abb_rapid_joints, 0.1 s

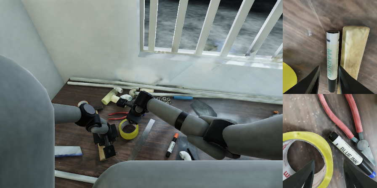R joints -19 -4 -50 -74 -16 61 -34, 490 111 50, 14 31 -94, 91 -41 0, 42. L joints -50 51 -89 -88 -49 -18 -41, 364 221 41, -2 1 -100, -37 93 1, 28. Torso joints 680. Base. Camera 63 60 686, 70 0 -72, 0 -100 0
T_ROB_R: MoveAbsJ [-19.0,-3.5,-49.9,-74.5,-15.7,60.8,-33.7], vmax, fine, tool0;
T_ROB_R: g_MoveTo 42.4;
T_ROB_L: MoveAbsJ [-50.3,50.8,-88.9,-88.2,-49.4,-17.8,-41.0], vmax, fine, tool0;
T_ROB_L: g_MoveTo 28.4;
Set_torso [680.0];
Set_base [0.0,0.0,0.0];

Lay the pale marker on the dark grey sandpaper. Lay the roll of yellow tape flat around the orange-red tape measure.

T_ROB_R: MoveAbsJ [-18.0,-4.8,-48.9,-72.7,-16.3,60.4,-32.2], vmax, fine, tool0;
T_ROB_R: g_MoveTo 43.3;
T_ROB_L: MoveAbsJ [-50.0,50.5,-88.8,-87.8,-49.6,-17.7,-40.9], vmax, fine, tool0;
T_ROB_L: g_MoveTo 29.9;
